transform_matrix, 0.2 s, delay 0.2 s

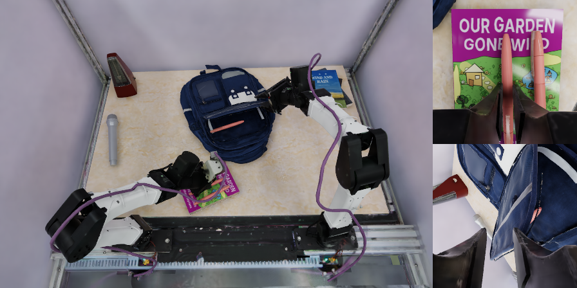R 460 -117 177, 59 47 -66, -52 -40 -75, 29. L 187 80 52, 30 -64 -71, -91 -42 -1, 11. Camera -156 22 978, 48 3 -88, -1 -100 -4
right matrix: 0.617 -0.519 0.592 0.460 -0.787 -0.401 0.469 -0.117 -0.006 -0.755 -0.656 0.177; gripper: 0.029
left matrix: 0.293 -0.907 0.301 0.187 -0.646 -0.420 -0.637 0.080 0.705 -0.008 -0.709 0.052; gripper: 0.011

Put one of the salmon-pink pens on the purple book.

right gripper: 0.030
left matrix: 0.297 -0.909 0.291 0.185 -0.652 -0.416 -0.634 0.082 0.698 -0.001 -0.716 0.051; gripper: 0.000
